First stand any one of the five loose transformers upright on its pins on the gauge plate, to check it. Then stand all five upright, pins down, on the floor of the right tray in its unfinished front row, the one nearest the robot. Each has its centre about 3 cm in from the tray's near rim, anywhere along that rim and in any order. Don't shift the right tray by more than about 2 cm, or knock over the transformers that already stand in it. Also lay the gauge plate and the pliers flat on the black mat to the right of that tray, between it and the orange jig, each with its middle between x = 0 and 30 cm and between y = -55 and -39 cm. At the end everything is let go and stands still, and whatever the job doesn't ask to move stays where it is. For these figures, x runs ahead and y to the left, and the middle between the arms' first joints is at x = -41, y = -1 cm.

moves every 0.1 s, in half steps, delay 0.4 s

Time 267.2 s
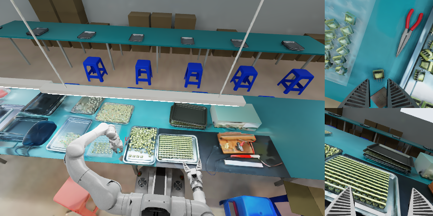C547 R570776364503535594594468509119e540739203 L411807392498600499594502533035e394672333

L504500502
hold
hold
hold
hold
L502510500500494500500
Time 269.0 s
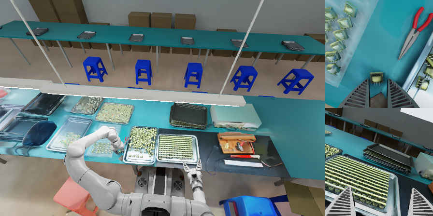C547 R570776364503535594594468509119e540739203 L412813392499600500591501541035e394674333

L498500500500498500481
L498500500500500500491
L500500500500500500495
L500500500500500500494
L500500500500500500494
L500478500500500500504
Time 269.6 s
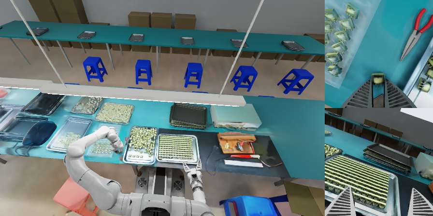C547 R570776364503535594594468509119e540739203 L411814393499600500591501541023e393674333

L500456500
L514438497504512496500
L524432494509526491500
L540440493515540489500
L560450494519546487500e468488442
L573462489521550485500e469500448
L575470489521550485500
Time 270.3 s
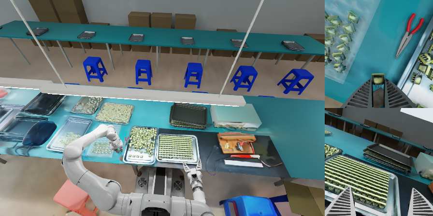C547 R570776364503535594594468509119e540739203 L412805392500600502593499536023e391672329

R482502503496490502495 L579478487519550483500
R464506508492482506495 L581484485517550485500
R439504516491468511488 L579492479517548485500
R421504521489458513491 L579498477517550485500
R409502526489454511485 L581502475517550485500
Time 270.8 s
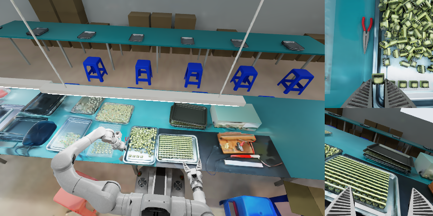C547 R569776364502536593594469510118e541741204 L426796391515598516599486494023e383672316

R406502528489452511491 L581502475517550485500
R408506528489450511485 L581502479517548485500e495514492
R410504528491450509491 L583500481517548485500e500506500
R412504528492450506484 L581492489521550485500
R412506528492450506490 L581496487521550485500
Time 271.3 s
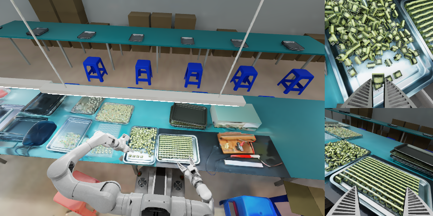C547 R551780367469545584588481543096e555758217 L445794388534591521584480450023e379678309

R410508528492450506485 L581506477517550485500
R412506530494448504491e589504641 L579506477517550487500
R414504530498448504484e585490641 L575508477517550487500
R422508531500450502490 L575510477517550487500
R424506531502452502486 L571510477517550487500
